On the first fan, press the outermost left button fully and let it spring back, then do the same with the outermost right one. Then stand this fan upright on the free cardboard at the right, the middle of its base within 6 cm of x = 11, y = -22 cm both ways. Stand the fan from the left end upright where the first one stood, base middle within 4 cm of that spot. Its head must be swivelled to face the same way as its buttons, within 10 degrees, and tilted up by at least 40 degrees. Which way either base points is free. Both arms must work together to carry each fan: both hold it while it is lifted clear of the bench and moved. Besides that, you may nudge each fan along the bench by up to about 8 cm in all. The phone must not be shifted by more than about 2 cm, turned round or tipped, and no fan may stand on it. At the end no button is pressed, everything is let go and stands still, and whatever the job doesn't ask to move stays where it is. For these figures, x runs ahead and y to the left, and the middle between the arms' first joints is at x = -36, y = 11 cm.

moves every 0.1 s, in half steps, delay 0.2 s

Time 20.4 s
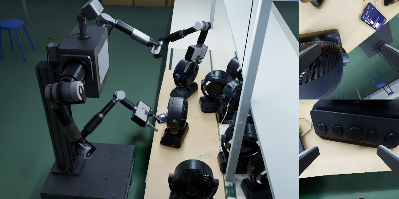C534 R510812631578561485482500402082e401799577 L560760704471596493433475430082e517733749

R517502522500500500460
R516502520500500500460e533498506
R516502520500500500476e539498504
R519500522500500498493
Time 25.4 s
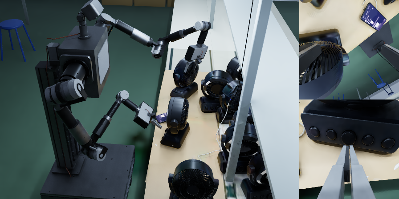C534 R514813627578561484480500402000e416799566 L560760704471596493433475430082e517733749

R491504477
R489504473
R491504475
R493504475
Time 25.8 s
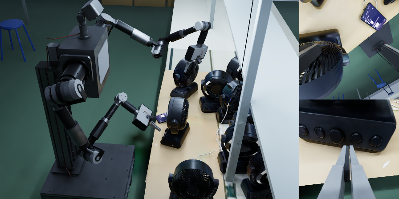C534 R512813622577561483478500402000e413800563 L560760704471596493433475430082e517733749

R493504475500502500500e478502484
R491504473e476502485
R491504477
R504508479
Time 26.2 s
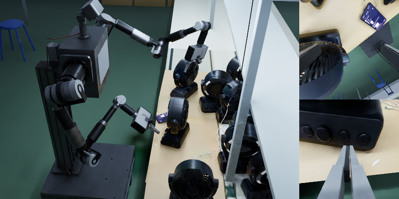C534 R510814616577561482478500403000e409801559 L560760704471596493433475430082e517733749

R514512482
R518512482
R515510486
R513508490
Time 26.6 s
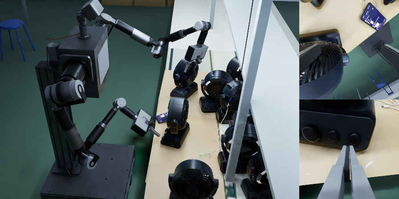C534 R511816612577561482478500402000e408801556 L560760704471596493433475430082e517733749

R511506493
R511504495
R511506495
R507504495
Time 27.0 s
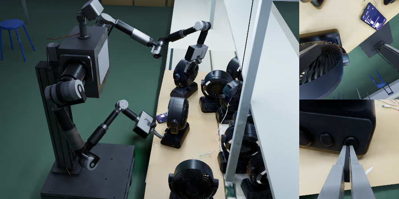C534 R514817610577561482478500402000e409801554 L560760704471596493433475430082e517733749

hold
R490494501e487502508
R480488504e479502510
R477488507
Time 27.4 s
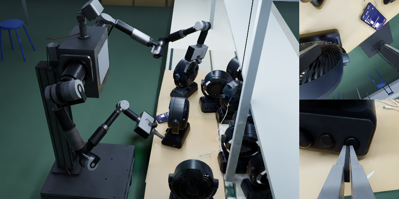C534 R515817610577561482478500402000e410801554 L560760704471596493433475430082e517733749

R486492504
R488490499500500500540
R481484496500500500540
R479482496500500500540
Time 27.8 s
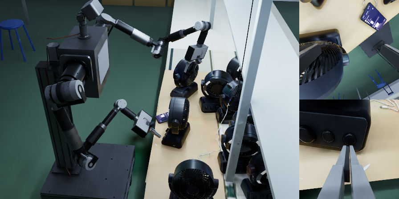C534 R511815610577561482477500403011e407801555 L560760704471596493433475430082e517733749

R488490497500500500540
R488490497500500500524
R483484494500500500506
R481482494
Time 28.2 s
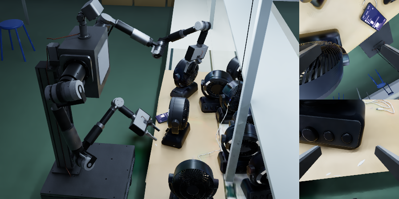C534 R508812610577561482477500403081e405801555 L560760704471596493433475430082e517733749

R489490495e483500506
R489490495e481500506
R481484494
R479480494
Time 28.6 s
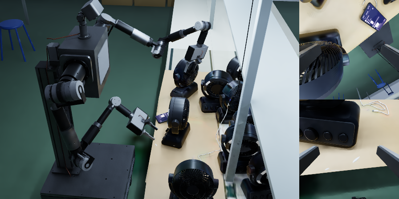C534 R505809608577561482477500403081e402801555 L560760704471596493433475430082e517733749

R487490495
hold
hold
hold
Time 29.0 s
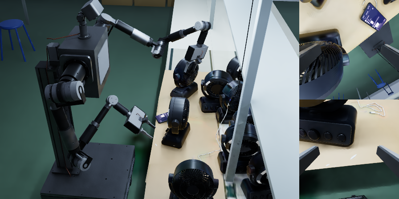C534 R502806608577561482477500403081e401801555 L560760704471596493433475430082e517733749

hold
R502502498498500500500e504500500
R507504491495496507500e515500494
R514508482491492513500e533500490
R523508473490490517500e548498482
R527506469486486520500e560496479
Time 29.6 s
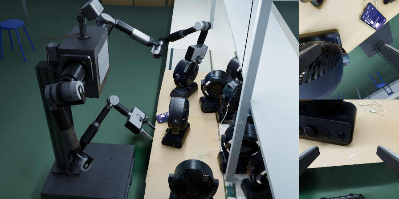C534 R502807606575564482480496402081e403801554 L560760704471596493433475430082e517733749

R530500464485482524500e572492476
R530490462485476526500e581486472
R532478464485472526500e587482470
R528468465485466528500e591476469
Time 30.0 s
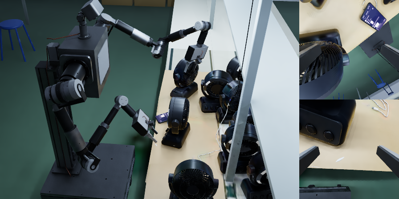C534 R507809600565575484495483402081e416799550 L560760704471596493433475430082e517733749

R524454467487462526500e591470467
R520444467489458523500e589464468
R517434472490454521500e587460468
R511428471492456515500e581456468
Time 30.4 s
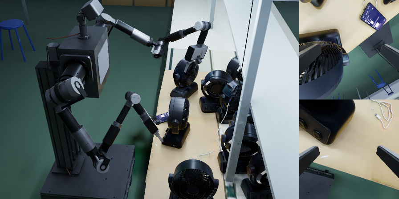C534 R511802593550586492528475407081e435794543 L560760704471596493433475430082e517733749

R503426473493456513500e571456470
R499430474493458511500e563456475
R497434478495462507500e554460478
R496446482495468505500e542466481
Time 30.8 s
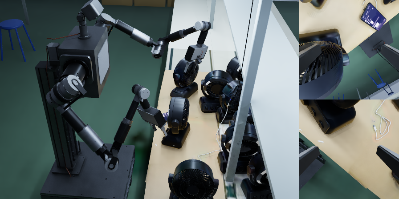C534 R511788587539592502562475426081e451785537 L560760704471596493433475430082e517733749

R496460486496476502500e531474486
R499476490498486500500e517486492
R500490496e506494497
hold
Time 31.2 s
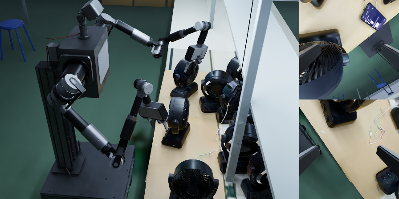C534 R510778584535593507578475442081e459779533 L560760704471596493433475430082e517733749

hold
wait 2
R511500505502494502500e504496496
R532502514507476507500e511488487
R555498524515460510500e519476476
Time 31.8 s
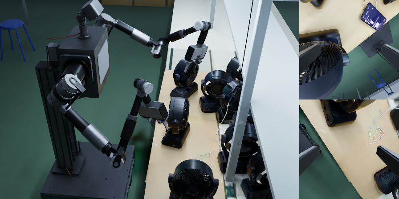C534 R510777584534594508579476444081e460778532 L560760704471596493433475430082e517733749

R570488530525452509500e525468469
R571478524529456507500e524466467
R560472517529468503500e521470471
R541476507520482500500e512480482
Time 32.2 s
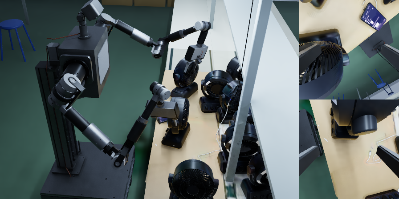C534 R522775590522592531594487469081e464773528 L560760704471596493433475430082e517733749

R516490500508494501500e505492493
hold
hold
hold
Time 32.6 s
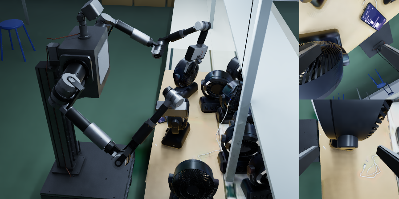C534 R530771592517588544597491479081e466769524 L560760704471596493433475430082e517733749

hold
L501504492498504498500e500502500
L502518468487514493500e496514500
L499532438475528489500e488530503
L492542412464540484500e484542504
L483544391457546479500e479552507
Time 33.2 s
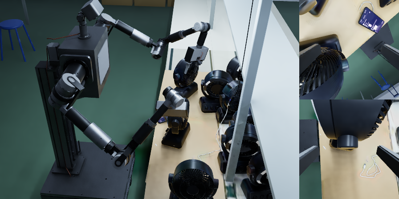C534 R530771592517588544597491479081e466769524 L561762698474596488426473438082e516736749

L470540381453550475500e475558507
L457530376451552474500e471558507
L448518381453550475500e470554505
L443506392455544477500e470550505
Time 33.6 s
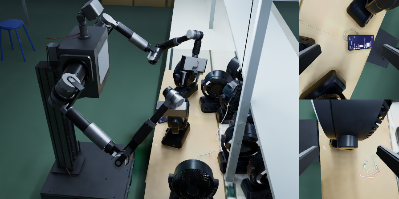C534 R530771592517588544597491479081e466769524 L555770669483590459404476486082e511748750

L443498410461536478500e473544507
L452494435470526483500e479534507
L472496465483514492500e486520504
L489500489494506499500e494508501
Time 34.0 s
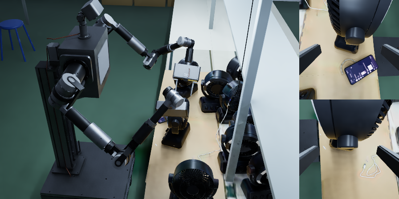C534 R530771592517588544597491479081e466769524 L545770651483579441402491516082e506756751

L498500498
hold
hold
hold
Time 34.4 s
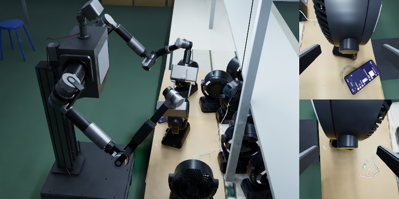C534 R530771592517588544597491479081e466770524 L542769648482576437402494522082e505758752

R502510502 L500512498
R503520506 L500524496
R501520506 L498526496
R500518504 L498522496
R500518504500500500484 L498518496500500500484
R500516504500500500484 L500518496500500500484
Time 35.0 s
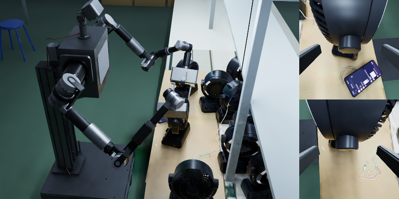C534 R530774593517588545597491479081e465771524 L542773647482576437402494521082e504760752

R500516504500500500496 L500516496500500500495
R500514504 L498514496
R500514504 L498514496
R500512504 L500512496
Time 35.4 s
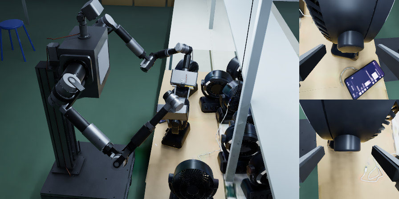C534 R531778594518588545597491479067e463772525 L542777647482576437402495521068e503762752

R500510502 L500508496
R500508502 L500508496
R500508502 L500510498
R500508502 L498508498
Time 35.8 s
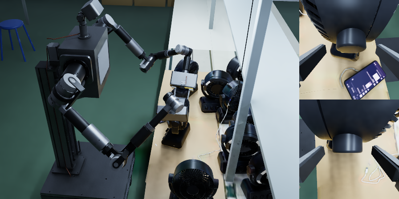C534 R531780594518588545597491479067e462773525 L542779646482576437402495521068e502763752

R500508502 L498508498
R500506500 L500506498
R498506500 L500506498
R498506502 L500506498
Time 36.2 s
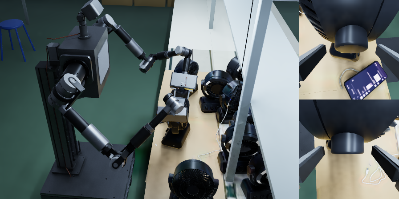C534 R531782594518588545597491479067e462774525 L542781646482576437402494521068e501763751

R500506502 L500504498
R500506500 L500504498
R500504500 L498504498
R500504502 L498504498
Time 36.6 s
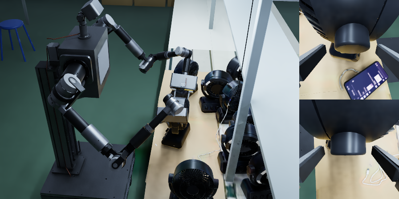C534 R531783595518588545597491479067e461774525 L542782645482576437402494521068e501764751

R500504502 L500504498
R500506500 L500506498
R500506500 L500506498
R500504502 L500504498
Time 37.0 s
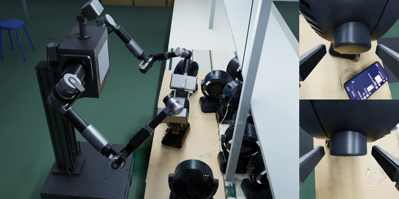C534 R531784595518588545597491479067e461775525 L542783645482576437402495521068e501764751

R500504502 L500504500
R500504500 L500504500
R500502500500500500460 L500502498500500500460
R500502500500500500460 L500502498500500500460
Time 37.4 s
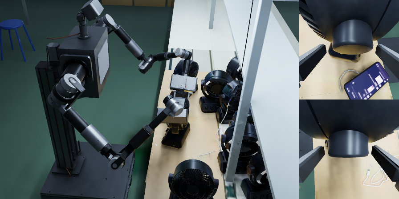C534 R531785595518588545597491479067e460775525 L542784645482576437402494521068e500764751

R500502500500500500460 L500502500500500500460
R500500500498498500464 L500500500500500500465
R500500500500498500464 L500500500500500500466
R500500500500500498464 L500500500500500500466
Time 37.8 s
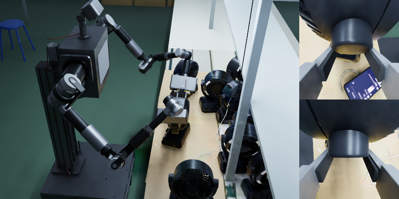C534 R531785595518588545597491479037e460775525 L542784644482576437402494521036e500765751

hold
hold
hold
hold
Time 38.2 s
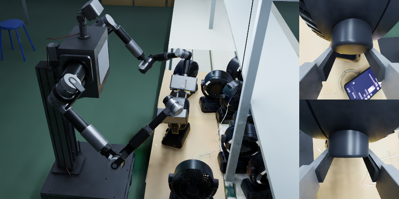C534 R531785595518588545597491478037e460775525 L542784644482576437402495522036e501764751

R500488500 L500488500
R500476500 L500476500
R500474502 L500472500
R502478502 L500478500
R502478500 L500478500
R500472500 L500474500
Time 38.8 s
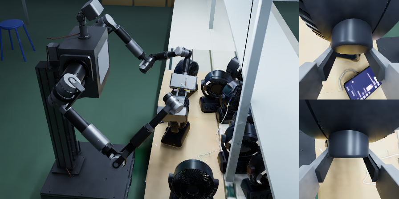C534 R530782595517588544597492478037e462774525 L541781645482576438403495522036e502763751

R502470500 L502472500
R502478500 L502478500
R502490500 L502490500
hold
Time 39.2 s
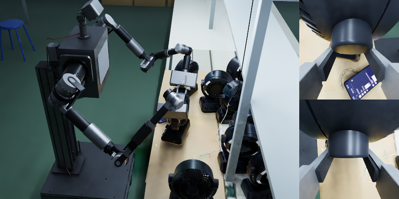C534 R531776595517588544597492478037e465772526 L541776645482576438403495522036e503761750

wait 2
R497498490500496500490 L495498489500496500490
R495498478 L489498477498496500490
R495500472500496500490 L487500473496496502490
R495500476 L490500479
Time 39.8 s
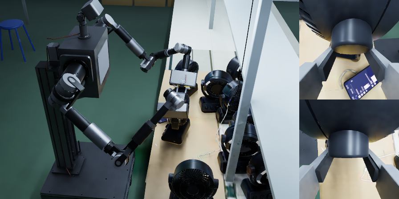C534 R530776593517588544598492480037e465771525 L541776643483576437402495521036e503761749

R497500476500496500490 L488500479498496500490
R495500474 L487500475
R495500474500496500490 L487500473498496500490
R495500476 L489500477
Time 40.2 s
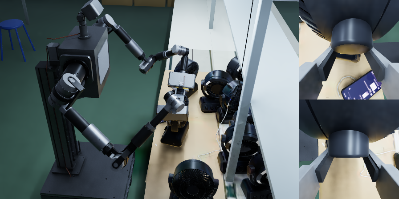C534 R529776588515588545598492482037e464771522 L538776638484575436402495518036e502763747

R495500476498498500490 L490500479496496500490
R495500474498496500490 L487498475
R497500474 L487500475498496502490
R497502476500496500490 L489498477
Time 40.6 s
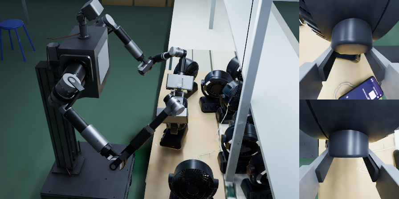C534 R528776583514588545599492485037e462770518 L536776633486574434401495515036e500765744

R495500476 L487498477496496500490
R495500474500496500490 L487500475
R495502472 L487500473498498500490
R495500476500496500490 L489498477498498500490
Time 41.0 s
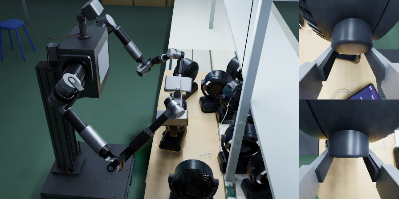C534 R527776578513588545599492488037e461770515 L534776628488572432401494512036e499766742

R495500476e495502495 L487498477496498500490
R497500474500496498490e493502495 L487498475496496500490
R495500476500494500490 L487500475
R495500478 L487500477498498500490
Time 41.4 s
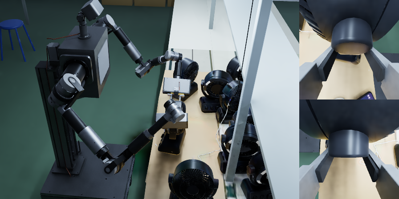C534 R526775573512588546599492490037e459770513 L532776623489571431401494509036e497768739

R497500476500496498490 L487498477496498498490
R495500474498496498490 L487498475496498498490e502500500
R495500474498496500490 L487500473498496500490e504496502
R497500476 L490500479
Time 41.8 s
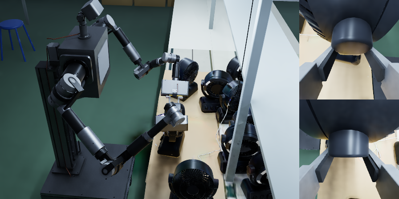C534 R525775568511588546599492493037e457769510 L529776618491570429400494506036e495769736

R495500476500496500490 L487498477496498500490
R495500474 L487498473
R495502474500494500490 L485498474498498498490
R495500478 L487498477498496498490e502498500
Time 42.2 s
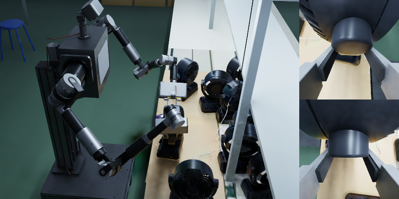C534 R524775562509589546600492495037e456768507 L527776612493568427400494504036e495769735

R497500476500496498490 L487498477496498500490e502498500
R497500474 L489498477496498498490
R495500474500496500490 L487498475
R495500478500496500490 L485498478498498500490
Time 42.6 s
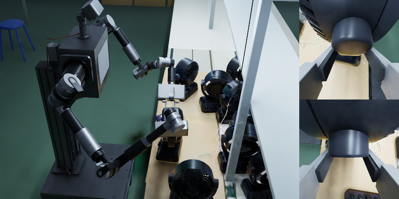C534 R523775558508588546600492498037e454768504 L525776608495567426400494501036e495770733

R495500478500494500490 L487498475496498498490
R495500474 L487500473496498498490
R497500474498496498490 L487498475
R495500478 L487498477498498498490
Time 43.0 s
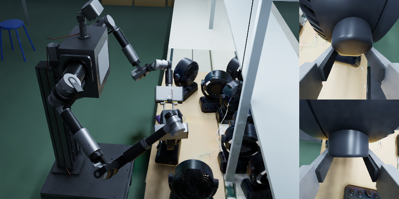C534 R522775552507588546600492501037e453767502 L522776603498566425400494498036e493771730

R495500478500496500490 L487498477
R495502474500496500490 L485498476496498500490e497500488
R495500474500496500490 L487496473
R495500478500496500490 L487498477498498498490
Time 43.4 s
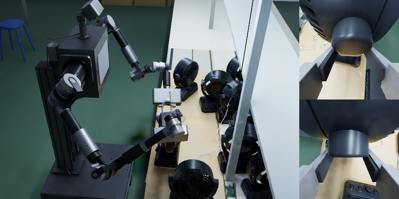C534 R521775548506589546600492503037e451766499 L520776598500565424400494496036e491772727

R497500478500494498490 L487498475496498498490
R495500474 L485498474496498498490
R495500474500496500490 L487498473
R495500478 L487498477498498500490
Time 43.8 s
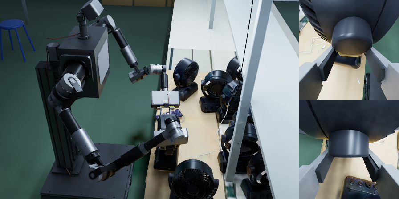C534 R520775543505589546599492506037e450765496 L518776593502563422400494493036e489772724

R497502478500496500490 L487498477498498498490
R497504474500494500490 L487500473496498498490
R495502476 L487500475
R495502478500496498490 L487502477498498498490
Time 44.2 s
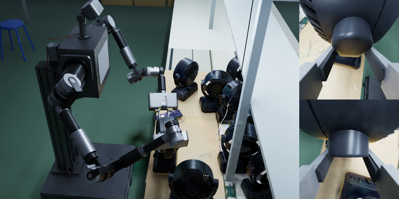C534 R519776537503589546599492509037e448764494 L516776587504561421401494490036e487773720

R499502488 L492500487
R499508492 L493504493
R497514492 L495510491
R497516492 L493512491498500498490
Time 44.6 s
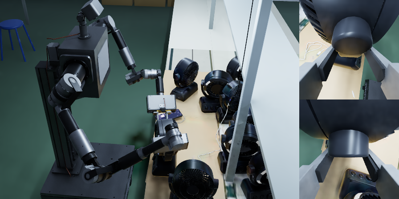C534 R518776534503589546599492510037e446763492 L514777584506561421401494489036e485774718

R499514492 L495512493
R499512492500498500490 L495510493
R497510494 L495508493
R498506496 L495504495498500500490
